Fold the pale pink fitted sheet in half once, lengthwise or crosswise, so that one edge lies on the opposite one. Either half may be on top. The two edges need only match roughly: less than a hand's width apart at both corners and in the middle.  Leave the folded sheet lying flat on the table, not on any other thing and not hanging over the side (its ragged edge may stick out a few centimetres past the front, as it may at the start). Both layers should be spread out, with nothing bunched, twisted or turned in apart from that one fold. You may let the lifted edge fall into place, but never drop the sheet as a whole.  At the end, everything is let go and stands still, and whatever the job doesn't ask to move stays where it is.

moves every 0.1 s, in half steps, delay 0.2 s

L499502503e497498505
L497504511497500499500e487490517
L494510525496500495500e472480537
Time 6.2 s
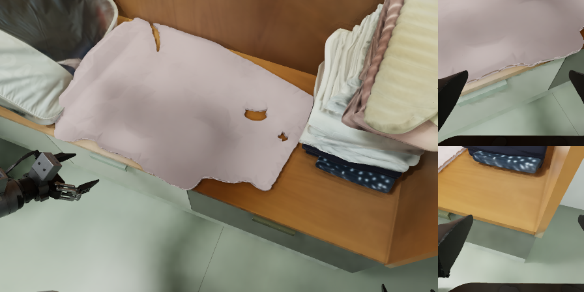C565 R601699263510556582599497490099e544659125 L418705335557559558570502429098e372650203

L489518537494500494500e460468557
L480526549490500495500e455458576
L476528562489498497500e453450593
L469532578489494497500e455444607
L463538588489492499500e462438622
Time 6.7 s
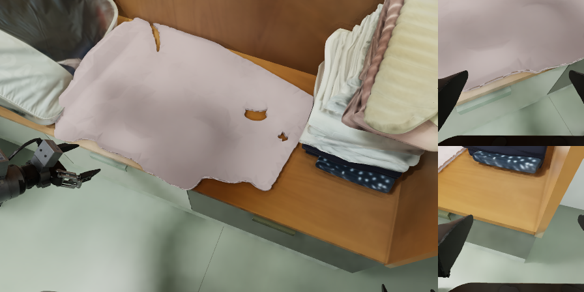C565 R601699263510556582599497490099e544659125 L417708346560559554570494429098e364642218

L457540600488488502500e472434633
L454538612489486506500e486434643
L452532623492486509500e502436647
L451526632496484512500e518438650
L453516640498482513500e533442645
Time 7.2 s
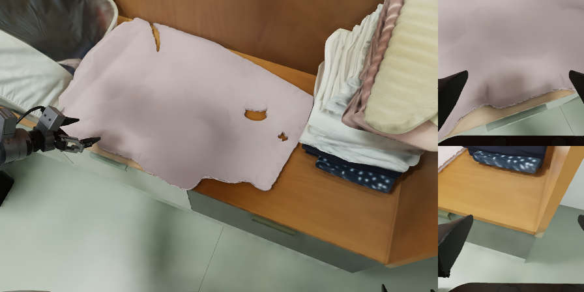C565 R601699263510556582599497490099e544659125 L410715373555563554576488436098e360626251

L462508641502482514500e545448639
L473496642507484515500e557458629
L477484636509484516500e563462614
L490472630511486515500e564470599
L499472612511490513500e563478583
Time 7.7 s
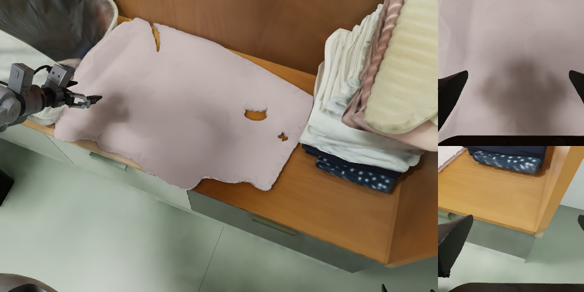C565 R601699263510556582599497490099e544659125 L405716404541566562585497447098e368615282

L503474592509492510500e555484564
L501478567509494508500e542490545
L498488539506496504500e525494525
L494498515e509500510
L494502502
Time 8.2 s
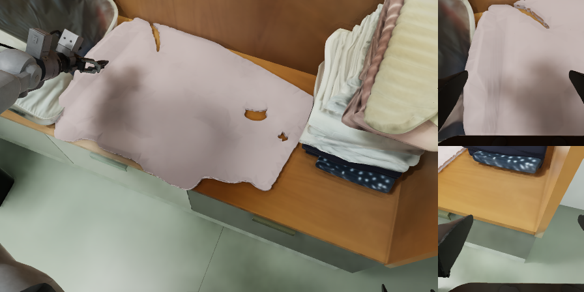C565 R601699263510556582599497490099e544659125 L407708429531563571588508454098e381609300

hold
hold
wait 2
L501518508498500501460
L501534516497500503460
L500552525495500504461
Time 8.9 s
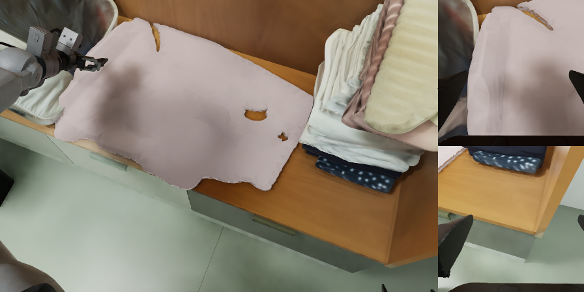C565 R601699263510556582599497490099e544659125 L406710429531564571588508454089e384611303

L496560533495498504480
L493552530497498503492
L493550530497498503500
L492556534496498506500
L495556531496500506500
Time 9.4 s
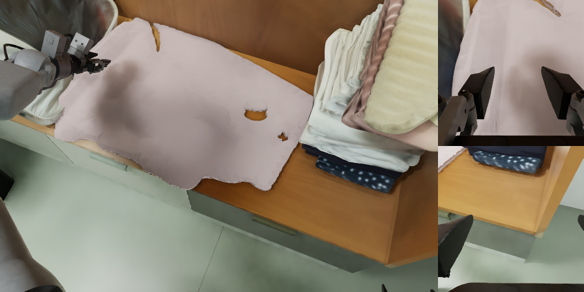C565 R601699263510556582599497490099e544659125 L407723435529567568589508454050e395620312

L491552530
L485556530499498503500
L487554523
L487538517504494507500
L482516508505498509500
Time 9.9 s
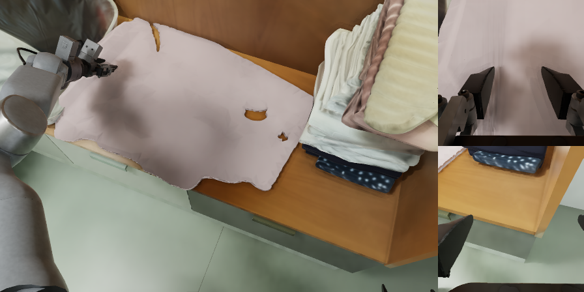C565 R601699263510556582599497490099e544659125 L409739441529570565589506454050e408636317

L496506501e526506508
Le521506508
L500502500499504504500
L499496503
L501496502
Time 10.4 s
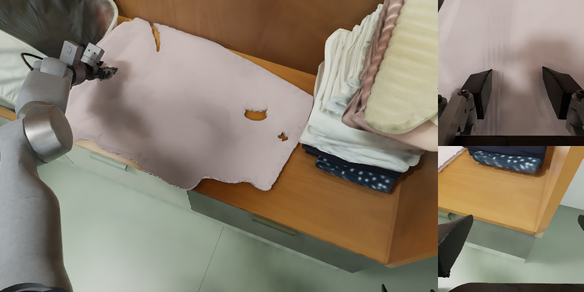C565 R601699263510556582599497490099e544659125 L407741442525570567589510455050e415642319

hold
hold
hold
hold
hold
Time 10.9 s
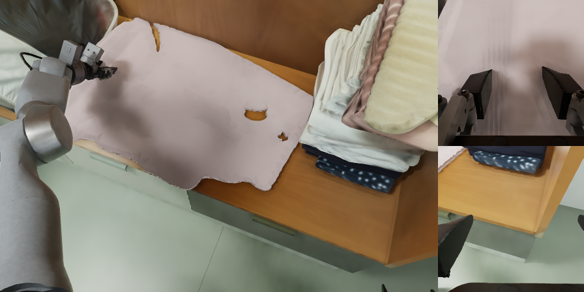C565 R601699263510556582599497490099e544659125 L407741442525570567589510455050e415641319

hold
L497504499506498500500
L494510496513496500500
L496522487506496498500
L498526486
L499514496498500501460
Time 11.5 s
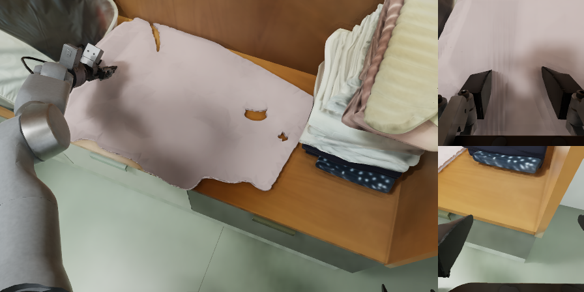C565 R601699263510556582599497490099e544659125 L406742442524566571590513457050e414640319

L499506498498500501460
L497506499498500501461
L497506497498500501480
L499506496498500501492
L499506496500500500492
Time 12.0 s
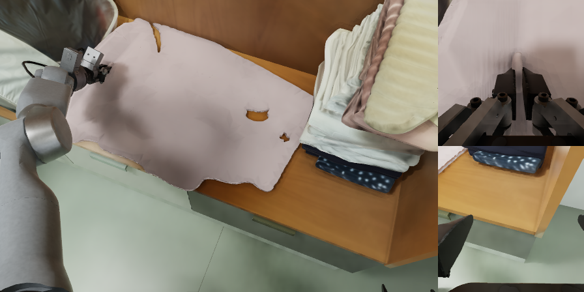C565 R601699263510556582599497490099e544659125 L406743442524566571590513458009e415641319

L499504496500500500492
L499486498
L502466499
L503436501
L502422499
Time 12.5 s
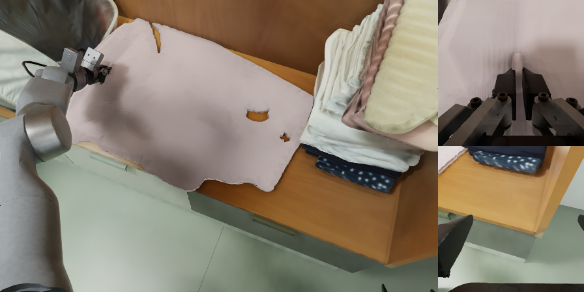C565 R601699263510556582599497490099e544659125 L406742441524566571590513457009e414638319

L501430497
L499446496
L497474497
L496490499
L494498500
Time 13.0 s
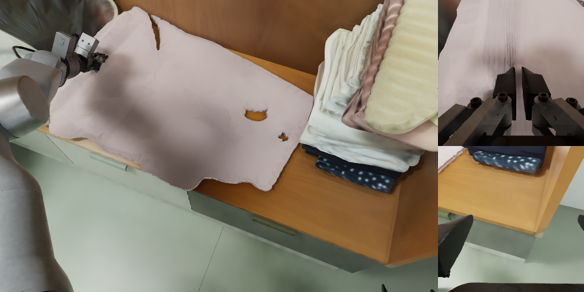C565 R601699263510556582599497490099e544659125 L407726441525566571589512457009e411621321

L494498500
L494496502
L494496502
L496496501
L497496503
L497498503
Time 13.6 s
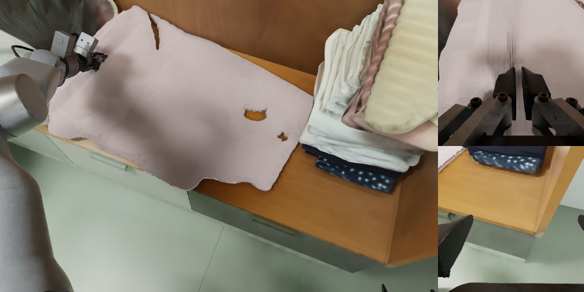C565 R601699263510556582599497490099e544659125 L407727441525566571590512457009e411620321

hold
hold
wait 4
L502480499
L502460499499500496492
L506426498498500494492
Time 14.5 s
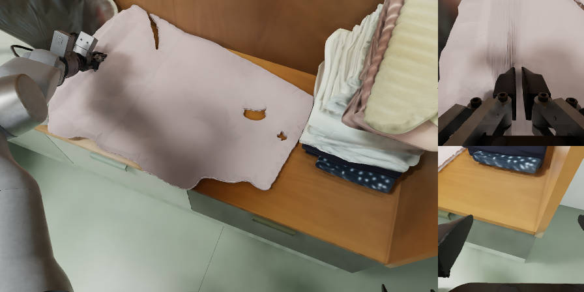C565 R601699263510556582599497490099e544659125 L407725441524566571590513458009e410616320

L509408495496500495492
L522390491
L533388485499500496492
L545390477
L551396471497502497492
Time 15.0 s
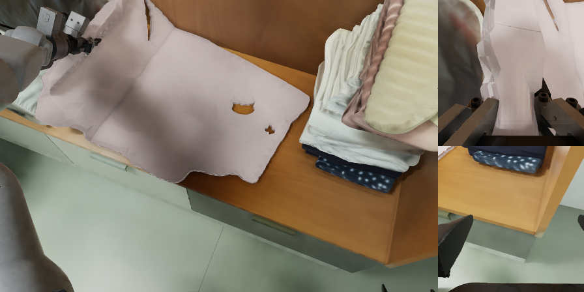C565 R601699263510556582599497490099e544659125 L409702440526566570590509458009e407599316

L567404466
L576410462499502496492e489418455
L588422454498502494492e491426453
L596428452496502495492
L589446456497502497492
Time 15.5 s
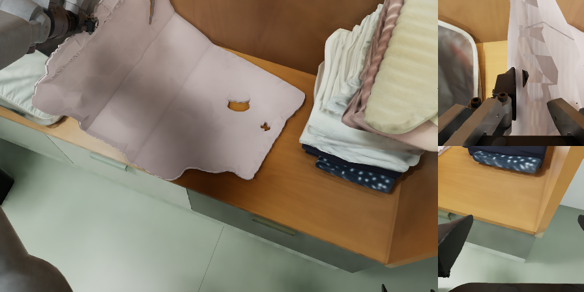C565 R601699263510556582599497490099e544659125 L423678433527566570591506458009e406577307

L576460462499502496492
L565472462
L549480471
L555480474497504497492
L560482470
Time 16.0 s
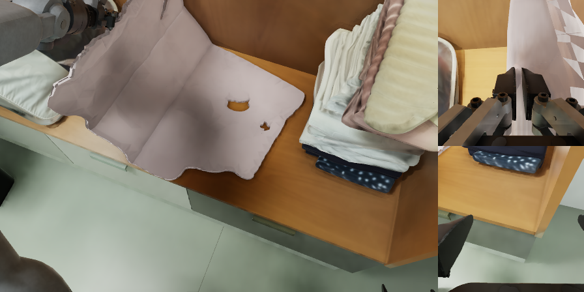C565 R601699263510556582599497490099e544659125 L440667424529566569591504458009e407566300

L572476464499502496492
L554484472e499486485
L552490472
L561492467497502497492
L577488460
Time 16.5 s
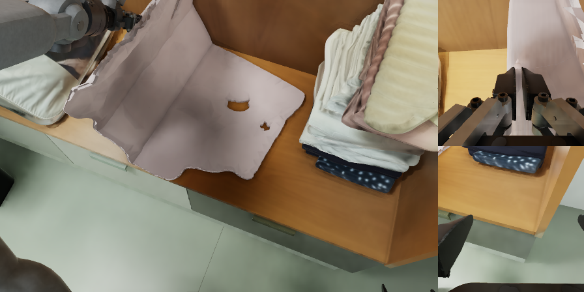C565 R601699263510556582599497490099e544659125 L451664419531566568591501458009e408562297

L554490472
L554498472499502498492
L561502467499500496492
L577502460
L555500469
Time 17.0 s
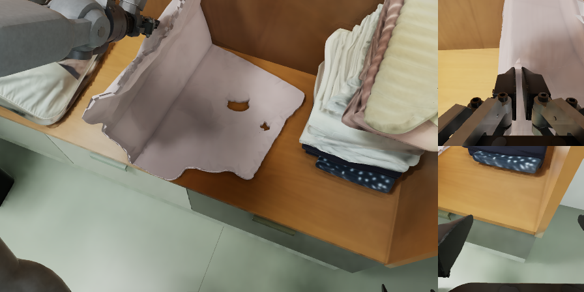C565 R601699263510556582599497490099e544659125 L466663411532567567591498459009e411559296

L551506471499502496492e505500503
L559512468e505506509
L574516461497500497492
L553512470
L551518471499502498492
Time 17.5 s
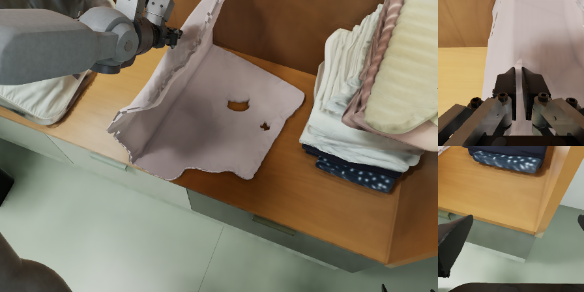C565 R601699263510556582599497490099e544659125 L478664405533566567591495459009e414558297

L555526469499498496492e507518521
L571532460e509522527
L549522469
L546528472497500497492
L551534471
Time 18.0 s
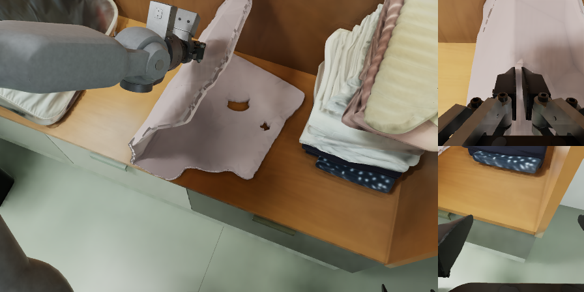C565 R601699263510556582599497490099e544659125 L493668398534566567591493460009e417562302

L564542464497500497493e518532536
L546530472e499534528
L543534476497498499492
L548540474497496499492
L559550468497498497493e529542537
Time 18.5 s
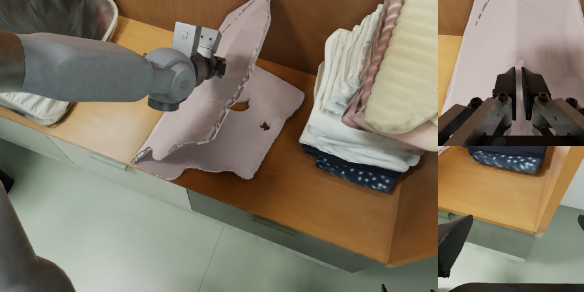C565 R601699263510556582599497490099e544659125 L504675393534566567592490463009e421567308

L537536477e506542530
L535542478
L548542480499500498493
L559548474499500496493e536548534
L539532485e513544525
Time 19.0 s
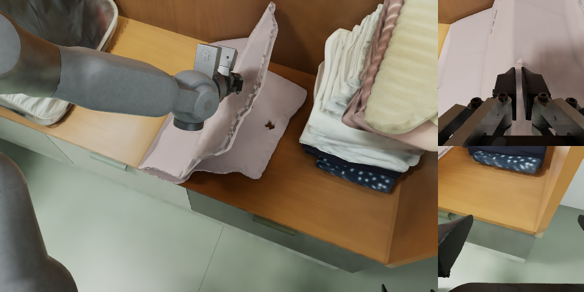C565 R601699263510556582599497490099e544659125 L513685388534566567593488465008e427575314

L537536486499498496493
L542544488
L551558481499498498493
L534538487e519548521
L532540488e514552518
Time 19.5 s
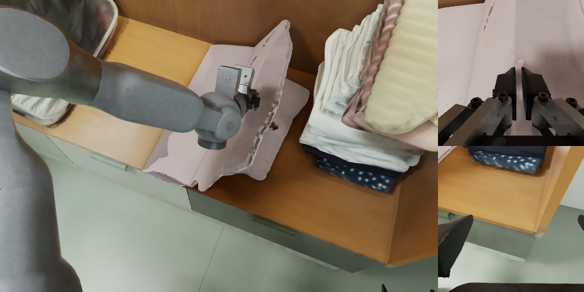C565 R601699263510556582599497490099e544659125 L524696384533566567594485468008e435585321

L535550491499498496493
L544564486
L530542490
L524544490500500500493
L525558492500498500493e525562511
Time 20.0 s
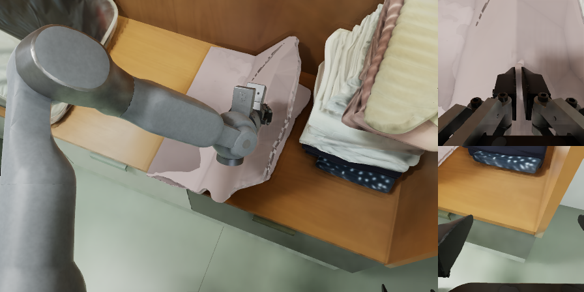C565 R601699263510556582599497490099e544659125 L533709381534566567594484469008e444599325

L529574486500498500493e527576512
L516554491
L514554491
L519556494
L522560489
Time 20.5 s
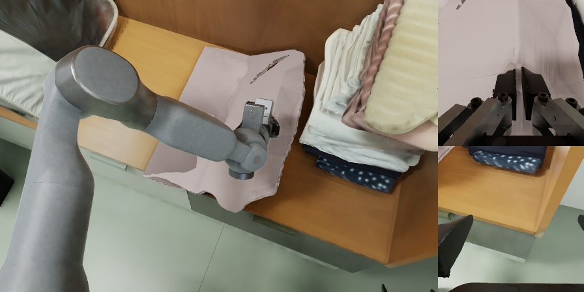C565 R601699263510556582599497490099e544659125 L538722380533566568594483471008e450611327

L510538492e503544501
L509530495e494542500
L509532495
L509532495
L507522496
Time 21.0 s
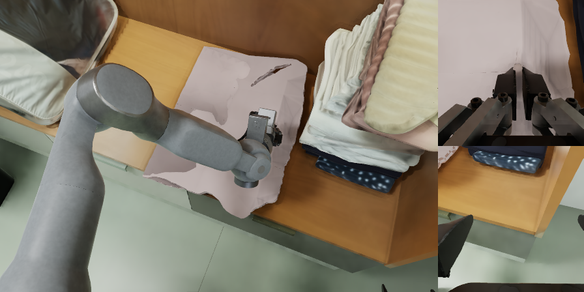C565 R601699263510556582599497490099e544659125 L541733378533566568594483471008e453620327

L507518496
L507516496
L507514496
L507512496e496518499
L507512496e496518499
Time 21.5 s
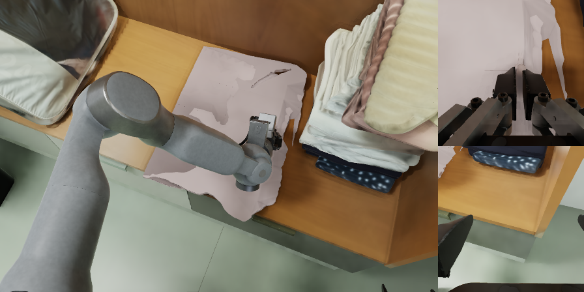C565 R601699263510556582599497490099e544659125 L541738378532566568594484471008e454625327

L504512494
L504510494
L504508494
L505504496
L505502496
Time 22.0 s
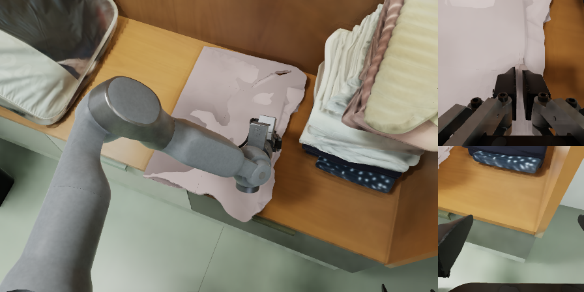C565 R601699263510556582599497490099e544659125 L542740378532566568594483471008e454627326

L504500494
L504500494
L504500494
L505500496
L505500496
L505500496
L503500497
hold
L501500497499500498540
L501500497499500498540
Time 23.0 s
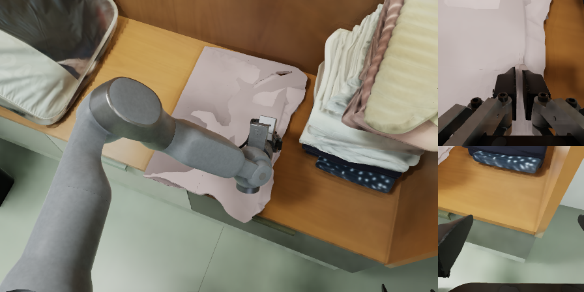C565 R601699263510556582599497490099e544659125 L542740378533566568594484471008e455628326

L498500501500500500535
L495500504500500500515
L495500504
hold
hold
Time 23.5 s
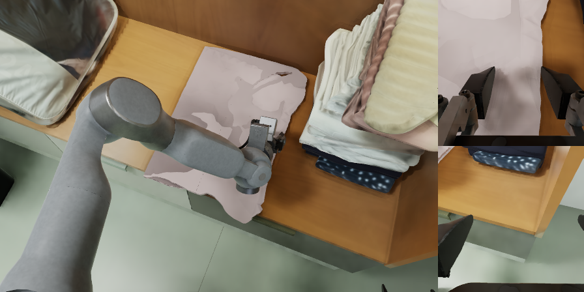C565 R601699263510556582599497490099e544659125 L543740378533566568594483470049e454628326

hold
L499480498
L499460498
L490426495
L479406488
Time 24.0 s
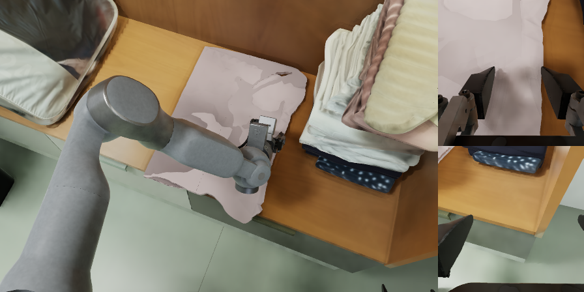C565 R601699263510556582599497490099e544659125 L542737377533566568594483470049e451624327

L455402479
L439412467
L425422464
L425422464e404446483
L427422465e404452477
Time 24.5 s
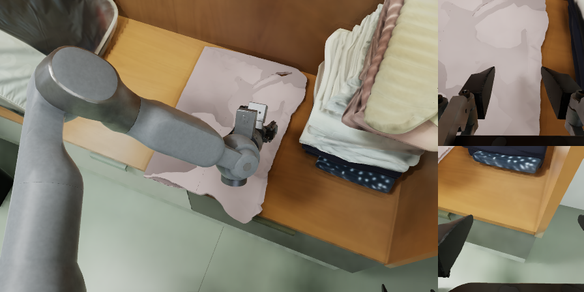C565 R601699263510556582599497490099e544659125 L529714373533566568594483471049e437608326

L429426464
L448440471
L459458478
L481480487
L494492496
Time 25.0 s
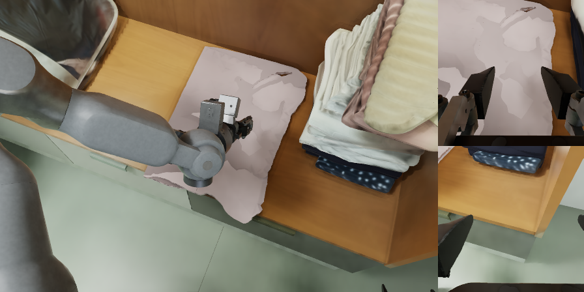C565 R601699263510556582599497490099e544659125 L513698367533566568594483470049e418597321

hold
hold
hold
hold
hold
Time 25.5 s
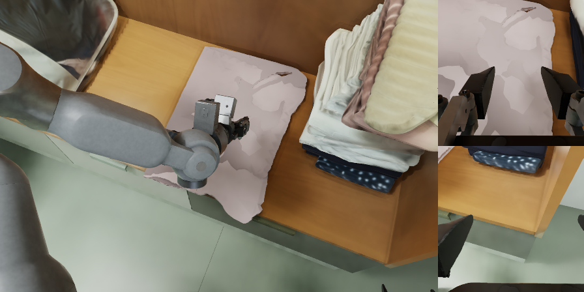C565 R601699263510556582599497490099e544659125 L513698367534566568594483470049e415596320

hold
hold
hold
hold
hold
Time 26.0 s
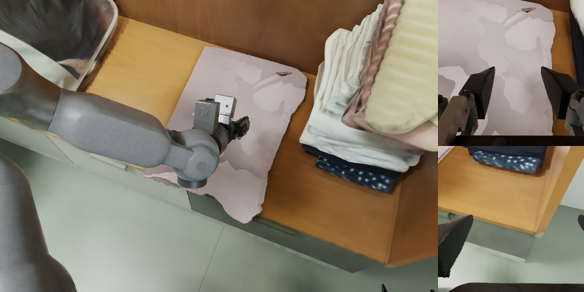C565 R601699263510556582599497490099e544659125 L513698367533566568594483470049e415596320

hold
hold
hold
hold
hold
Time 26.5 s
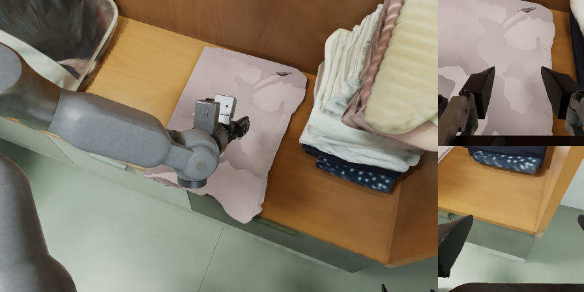C565 R601699263510556582599497490099e544659125 L513697367534566568594483470049e416596320

done
